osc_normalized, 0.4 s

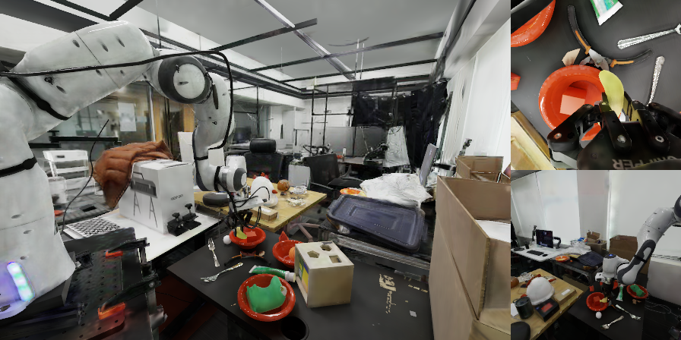R 585 171 96, 3 -1 -100, -99 14 -3, 27. Camera 169 -561 548, 56 81 -20, 82 -57 0

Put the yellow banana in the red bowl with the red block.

[0.067, 0.066, -0.009, 0.004, -0.003, -0.018, 0.99]
